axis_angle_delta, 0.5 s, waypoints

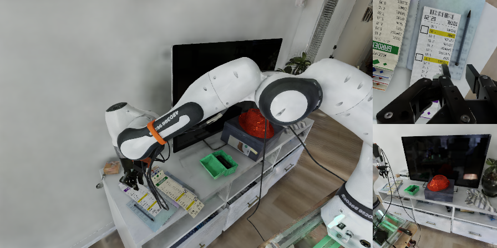R 563 -458 128, -8 12 -99, 78 62 1, 28. Camera 644 51 731, -42 -74 -53, -89 46 5

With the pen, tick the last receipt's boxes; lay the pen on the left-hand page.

position: 1.5 1.2 0.3; rotation: 0.12 0.11 -0.99 10.3; gripper: 2.8
